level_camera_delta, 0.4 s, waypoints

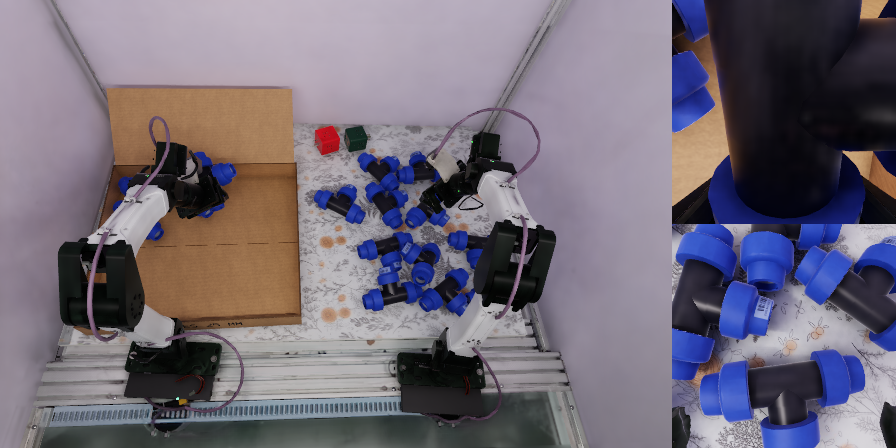R 322 848 602, -27 85 45, 73 -13 67, 92. L -239 859 547, 31 84 45, 87 -44 23, 55. Camera 989, 6 87 50, 100 -7 0

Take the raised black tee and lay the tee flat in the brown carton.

R542522453477465469501 L441512462474509527485
